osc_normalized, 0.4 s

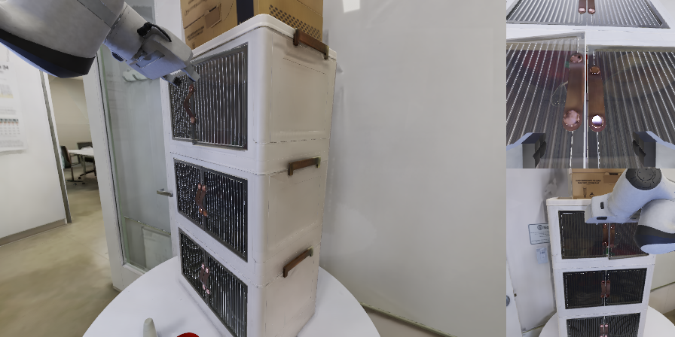R 501 54 744, 82 -31 -49, 36 93 1, 76. Camera 82 -322 629, 90 40 -20, 41 -91 1

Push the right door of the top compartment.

[0.063, -0.018, 0.002, -0.001, -0.001, 0.013, -1.00]
